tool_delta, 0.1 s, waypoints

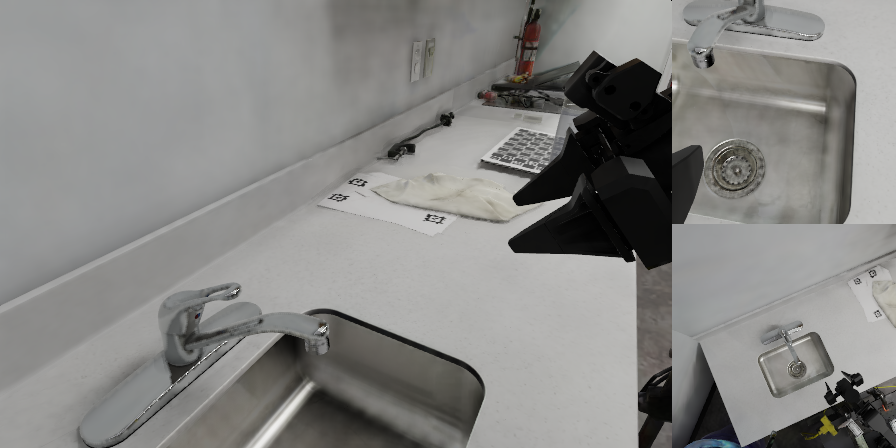R 162 162 323, -70 66 29, 38 0 93, 86. Camera 405, 0 47 88, 100 0 0

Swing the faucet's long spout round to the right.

R519442567496500505501
